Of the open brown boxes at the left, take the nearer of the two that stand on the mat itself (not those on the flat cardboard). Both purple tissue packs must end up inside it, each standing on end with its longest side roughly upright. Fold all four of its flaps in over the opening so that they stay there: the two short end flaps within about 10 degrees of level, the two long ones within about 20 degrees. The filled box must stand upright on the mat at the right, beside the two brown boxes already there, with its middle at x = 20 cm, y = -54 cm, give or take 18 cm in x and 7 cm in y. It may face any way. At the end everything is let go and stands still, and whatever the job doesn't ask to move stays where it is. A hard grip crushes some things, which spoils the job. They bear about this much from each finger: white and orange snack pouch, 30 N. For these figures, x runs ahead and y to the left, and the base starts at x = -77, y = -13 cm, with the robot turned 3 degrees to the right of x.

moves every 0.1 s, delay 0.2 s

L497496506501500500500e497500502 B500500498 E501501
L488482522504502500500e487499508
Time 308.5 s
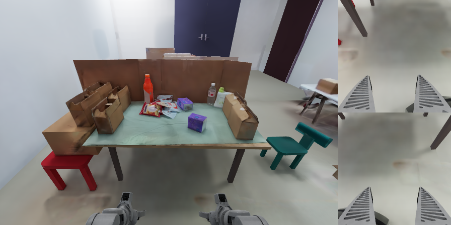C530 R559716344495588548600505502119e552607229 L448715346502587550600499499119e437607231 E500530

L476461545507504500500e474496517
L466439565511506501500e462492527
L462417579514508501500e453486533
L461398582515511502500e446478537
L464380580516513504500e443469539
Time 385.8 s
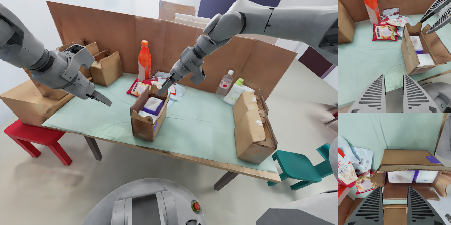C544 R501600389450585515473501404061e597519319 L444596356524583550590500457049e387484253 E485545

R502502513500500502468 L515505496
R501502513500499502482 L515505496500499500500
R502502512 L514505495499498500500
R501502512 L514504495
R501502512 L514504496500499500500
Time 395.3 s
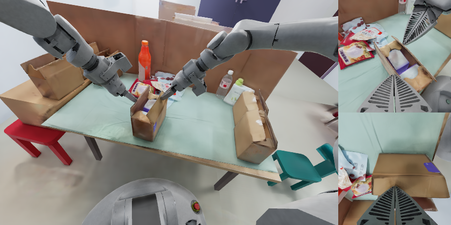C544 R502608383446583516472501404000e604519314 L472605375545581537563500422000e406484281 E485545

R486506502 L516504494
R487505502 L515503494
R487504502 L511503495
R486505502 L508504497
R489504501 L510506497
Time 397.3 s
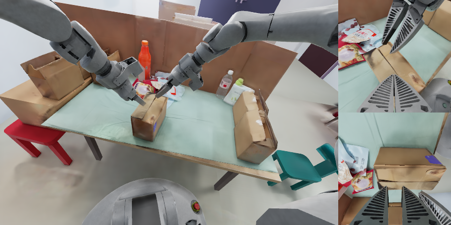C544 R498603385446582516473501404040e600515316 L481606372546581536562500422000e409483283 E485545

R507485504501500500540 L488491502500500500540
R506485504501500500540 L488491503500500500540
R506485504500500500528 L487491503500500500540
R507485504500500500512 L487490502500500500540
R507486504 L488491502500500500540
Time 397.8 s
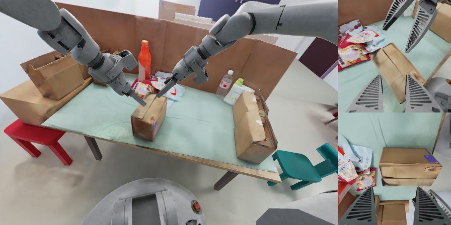C544 R502596386445582516473501404117e602513315 L476601372546581536563499422079e407481280 E485545

R504492503 L493495502501500500527
R501496502 L496499501501500501510
hold
hold
hold
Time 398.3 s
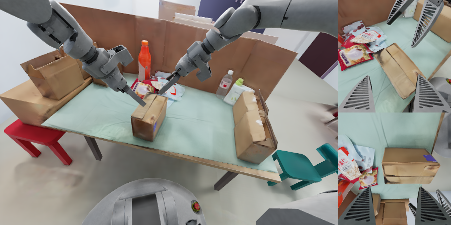C544 R504593387446582516473501404118e602511314 L473598373546581537563499423119e406480278 E485545

hold
hold
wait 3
L500499504501501499500e500502501
L500498516503501498500e501505505
L500497533507502497500e502510510
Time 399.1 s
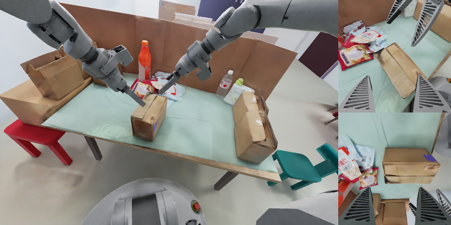C544 R504593388446582516473501404118e602511314 L473598373545581537563500422119e406481278 E485545

L499498545510503497500e503516515
L497499552513504497500e503521518
L497500555515507497500e504526521
L496503551516510498500e505530522
L496509543515512500500e506534523
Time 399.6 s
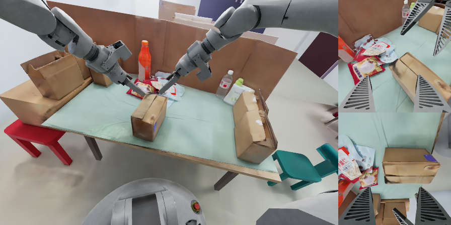C544 R504593388446582516473501404118e602511314 L471596397552570549557514419119e408489285 E485545

L498516531515515502500e507537522
L500523518514518504500e508540521
L501532502511521505500e509542519
L502541488509522507500e509542516
L501549475507522508500e509541513
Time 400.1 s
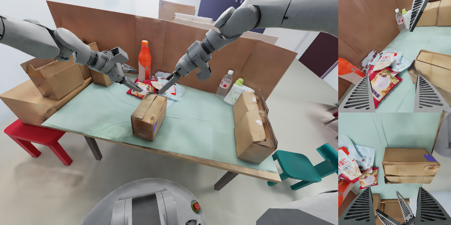C544 R504593388446582516473501404118e602511314 L470602411562560551534538414119e411504294 E485545

L500551465504522508500e509539510
L498550459501521509500e509536508
L496547458500519508500e508532505
L495540461499516506500e507528504
L495532468499512505500e505521502
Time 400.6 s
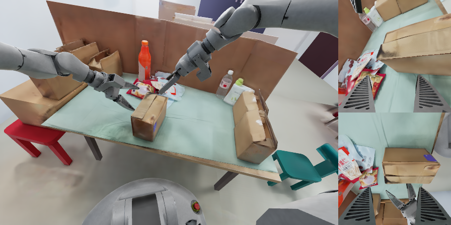C544 R504593388446582516473501404118e602511314 L469625396568566531493548413119e415522300 E485545

L497520480499508503500e503512501
L499508491499503501500e501506500
L500503497
hold
L500498501
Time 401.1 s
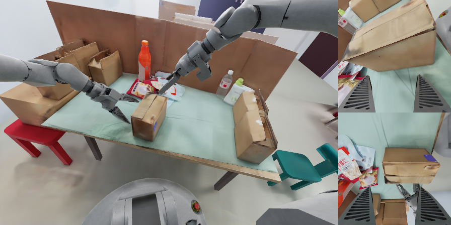C544 R504593388446582516473501404118e602511314 L468636385567571520477546414119e417530301 E485545

L500498501
hold
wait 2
L505502499
L511504498
L513505496500502500500
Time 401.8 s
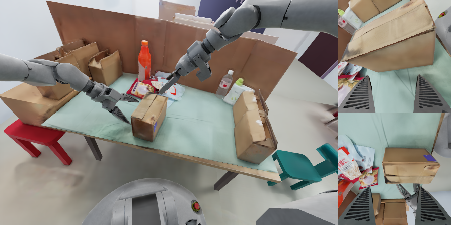C544 R504593388446582516473501404118e602511314 L468636385568571520477546414119e417530301 E485545

L514505496
L515506495
L513505496
L512502497
L514501497
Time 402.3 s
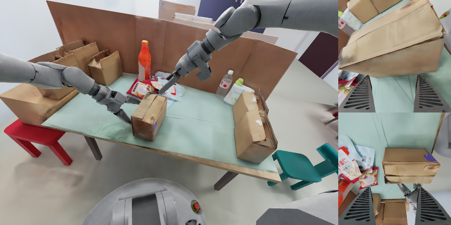C544 R504593388446582516473501404118e602511314 L474638384568571520477546415119e418529302 E485545

L514500497500499501500
L514500497
L514499497500499500500
L515500497
L516500496500499500500
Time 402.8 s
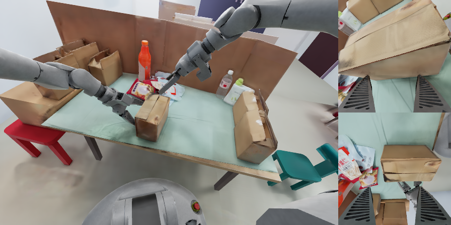C544 R504593388446582516473501404118e602511314 L480639383567571521478546414119e419525302 E485545

L516500496500498501500
L516500496
L516499496500499500500
L512499497
L512499497
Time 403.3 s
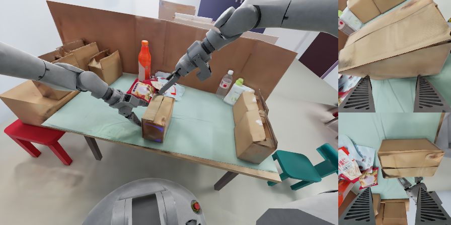C544 R504593388446582516473501404118e602511314 L487639382566571523481546413119e419521302 E485545

L515499498500499500500
L516499498
L516499497500499500500
L517499498500498499500
L518498497
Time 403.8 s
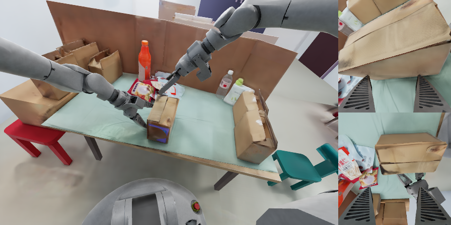C544 R504593388446582516473501404118e602511314 L493639381566571524482546413120e421518302 E485545

L518498497500499500500
L519498498
L519498498500499499500
L518498497
L514498497500499499500
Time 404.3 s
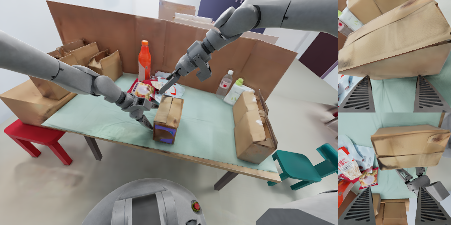C544 R504593388446582516473501404118e602511314 L500639380565571526484546413120e423516303 E485545

L514498499
L516498500
L519498499
L519499498
L519499498
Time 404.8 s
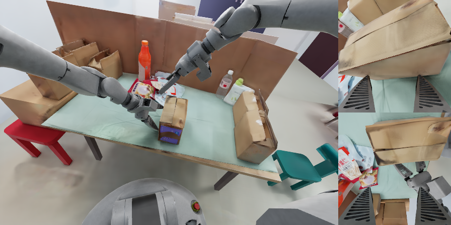C544 R504593388446582516473501404118e602511314 L506639380565571527486547413120e426516304 E485545

L519499498
L519500498
L519500498
L517500499
L516499500
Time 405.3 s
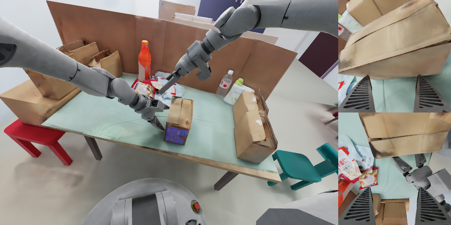C544 R504593388446582516473501404118e602511314 L514639380565571527486547413120e430516305 E485545

L517499500
L518499499
L518500499
L518499500
L518499500
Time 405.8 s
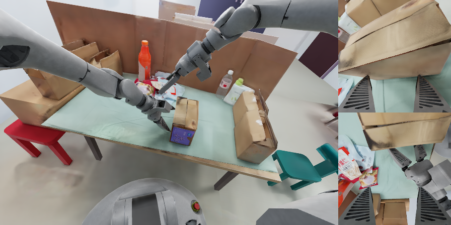C544 R504593388446582516473501404118e602511314 L521639380565571527485547413120e434516306 E485545

L518499499
L516500499
L516500499
L517499500
L518499499
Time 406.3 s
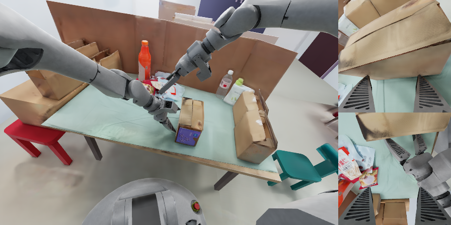C544 R504593388446582516473501404118e602511314 L529639380565571527485547413120e439517306 E485545

L518500499
L518500499
L518499499
L518499499
L516500498
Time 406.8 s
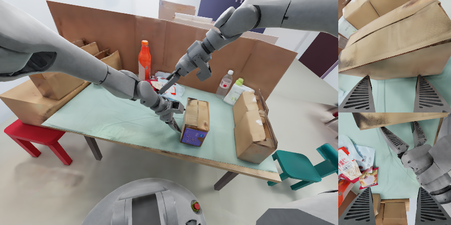C544 R504593388446582516473501404118e602511314 L536639380565571527486547413120e443519307 E485545

L516500498
L517500498
L518500498
L518500497
L518500497
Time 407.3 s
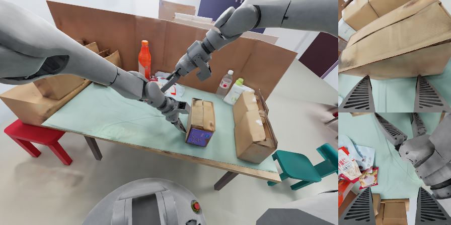C544 R504593388446582516473501404118e602511314 L544638381565571528486547413120e448520307 E485545

L518500497
L518501497
L517500497
L517500497
L517500497
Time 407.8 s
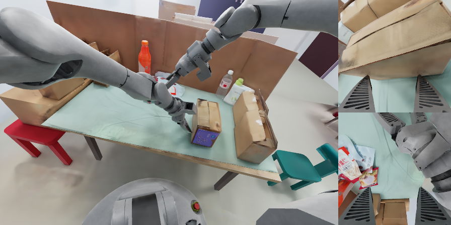C544 R504593388446582516473501404118e602511314 L550638381565571528486547413120e453522306 E485545

L518500497
L518501496
L518501496
L518500496
L518500497
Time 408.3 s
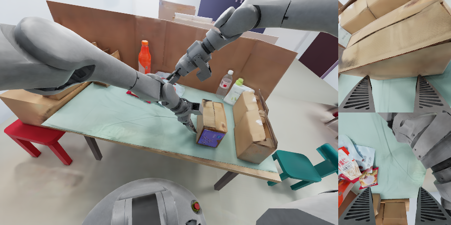C544 R504593388446582516473501404118e602511314 L558638381565571528486547413120e458523306 E485545

L517500497
L517500496e505510499
L518500496e505510499
L514504497
L516502498
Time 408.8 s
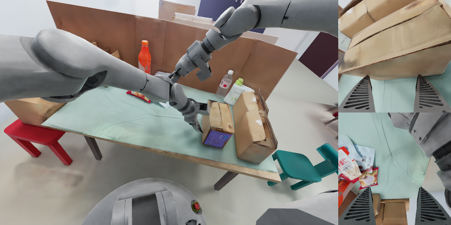C544 R504593388446582516473501404118e602511314 L566638380565570528486547413120e463526305 E485545

L518501497
L518501497
L517501496
L516500496e507510497
L506496497e495504501
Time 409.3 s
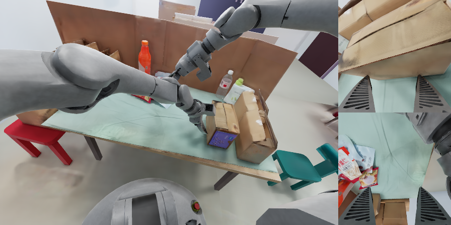C544 R504593388446582516473501404118e602511314 L572639381565571528486547413120e468530303 E485545

L494495497
L489492500
L490488503
L490487503
L490487502
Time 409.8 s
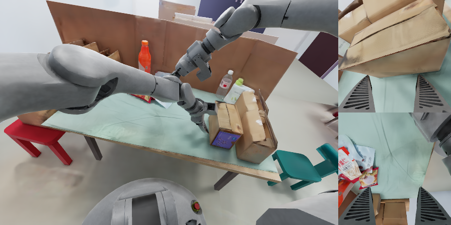C544 R504593388446582516473501404118e602511314 L572636380565571527485547413120e466529304 E485545

L490486503e483494504
L493489502e485497503
L494499500
L499501498
L501500498
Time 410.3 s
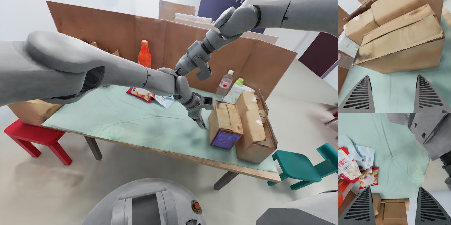C544 R504593388446582516473501404118e602511314 L568631381565571528486547413120e459525306 E485545

L501500498
L501500498
hold
hold
hold
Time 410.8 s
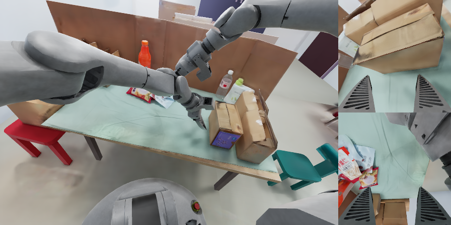C544 R504592388446582516473501404118e602511314 L568630381565571527486547413120e459526306 E485545

hold
hold
hold
hold
hold
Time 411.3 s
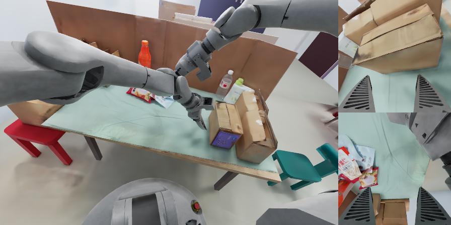C544 R504592388446582516473501404118e602511314 L568631381565571527486547413120e459526306 E485545

hold
hold
hold
hold
hold
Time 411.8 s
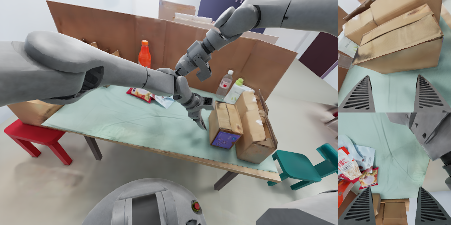C544 R504592388446582516473501404118e602511314 L568631381565571527486547413120e459526306 E485545

done
